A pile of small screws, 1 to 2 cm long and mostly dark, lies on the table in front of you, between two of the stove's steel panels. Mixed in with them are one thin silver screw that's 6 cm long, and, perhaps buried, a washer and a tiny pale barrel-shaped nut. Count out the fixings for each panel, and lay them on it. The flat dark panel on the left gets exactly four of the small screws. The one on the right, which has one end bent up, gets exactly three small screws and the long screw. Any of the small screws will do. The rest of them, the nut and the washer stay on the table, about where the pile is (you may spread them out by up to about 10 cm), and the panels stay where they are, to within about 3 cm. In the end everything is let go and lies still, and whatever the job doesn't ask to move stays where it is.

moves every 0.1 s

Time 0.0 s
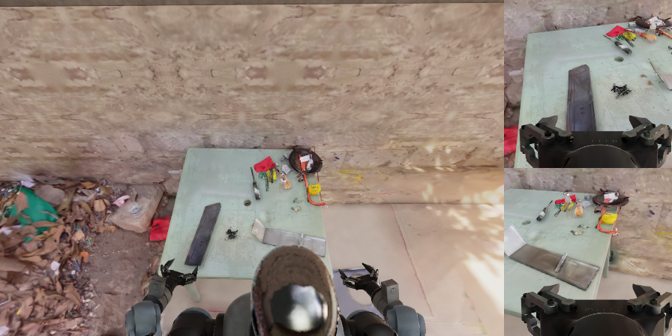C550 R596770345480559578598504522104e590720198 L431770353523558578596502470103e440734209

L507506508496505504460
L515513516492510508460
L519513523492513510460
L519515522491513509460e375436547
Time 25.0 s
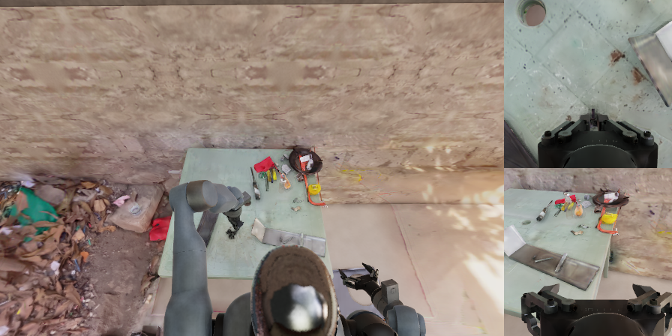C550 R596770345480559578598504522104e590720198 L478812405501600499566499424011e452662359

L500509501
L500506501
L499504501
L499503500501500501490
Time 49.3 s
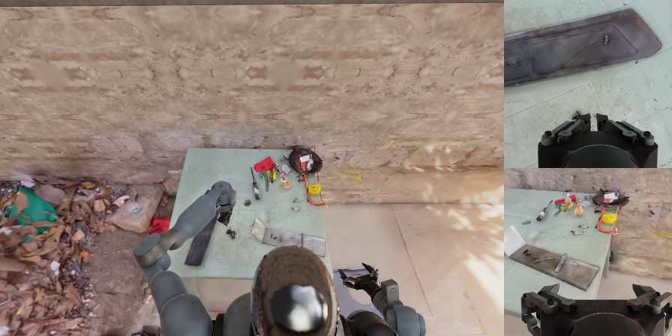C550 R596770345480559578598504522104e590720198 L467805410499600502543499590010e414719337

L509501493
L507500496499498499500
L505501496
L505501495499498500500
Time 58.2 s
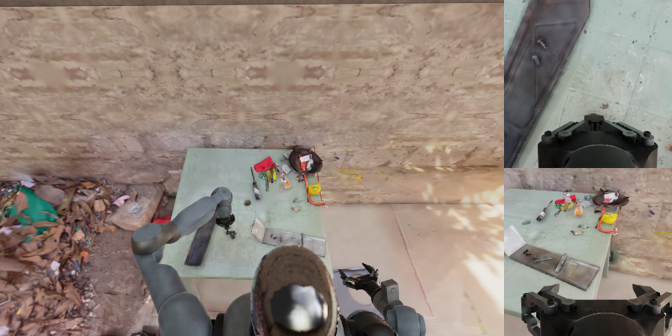C550 R596770345480559578598504522104e590720198 L467813407500600500597500523000e411707341

hold
hold
hold
L499497499
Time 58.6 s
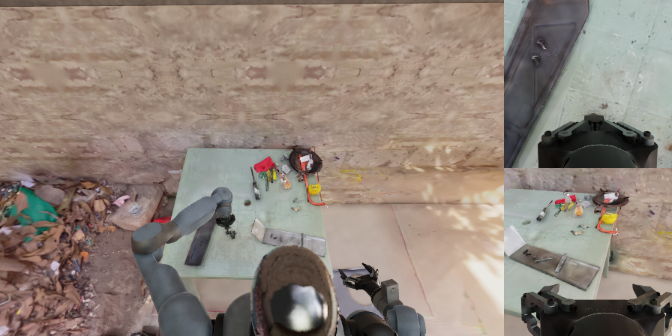C550 R596770345480559578598504522104e590720198 L467813407500600501597499523000e411707341

L499494499
L496485502501508501500
L493478503502517502500
L479471509503520502500
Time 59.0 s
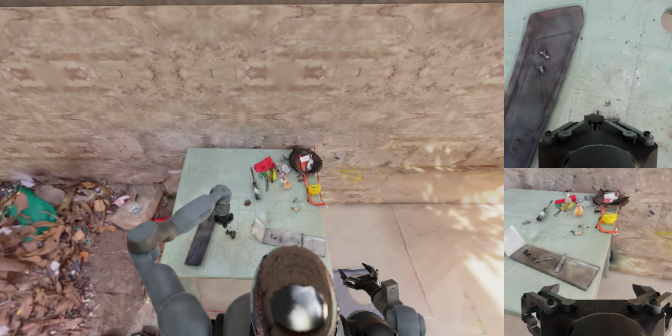C550 R596770345480559578598504522104e590720198 L465807407499600502600500508000e409700341

L468468511503520501500
L467475511503512502500e512405517
L474484506501506503500e509445507
L485493503500501503500
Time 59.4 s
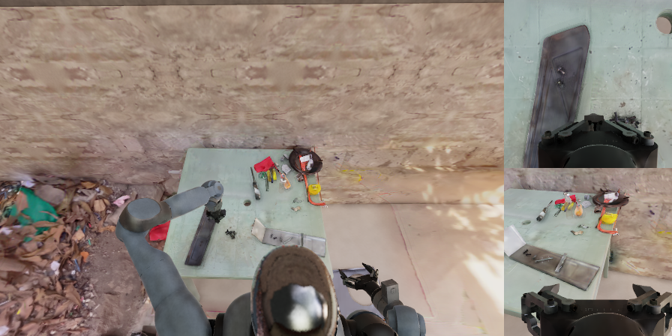C550 R596770345480559578598504522104e590720198 L456800410498600505600502495000e411674346

hold
hold
L498500500
hold
hold
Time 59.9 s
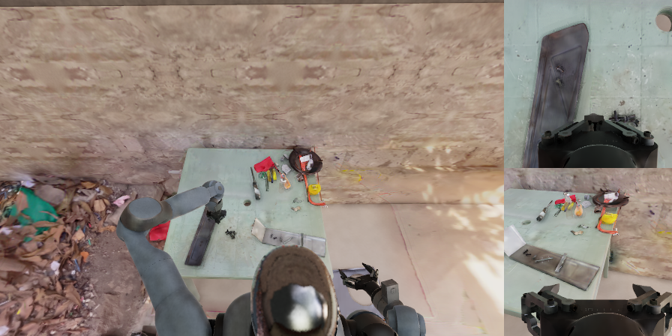C550 R596770345480559578598504522104e590720198 L456800410498600504600502494000e412674347

hold
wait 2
L508505497499496499514
L515509494498493499510
L516511493498494499508
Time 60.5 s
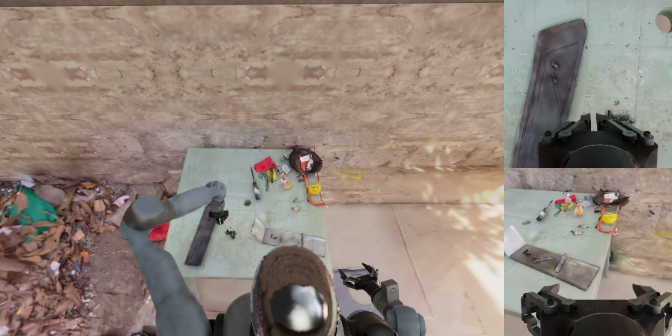C550 R596770345480559578598504522104e590720198 L460801408499600503600501501009e413675348

L509507496499497500500
L506505497500497500500
L508505497500496500500e499511500
L509506495499497499500e499514500
